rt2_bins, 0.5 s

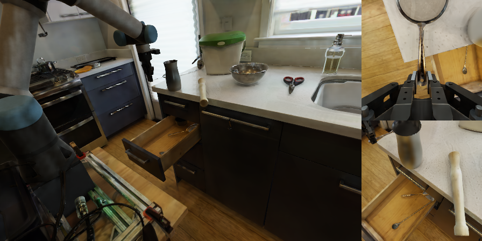R 640 230 65, 0 1 -100, -27 -96 -1, 16. Camera -5 -643 367, 60 62 -51, 65 -74 -14

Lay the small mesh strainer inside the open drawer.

0 36 88 114 128 128 188 255
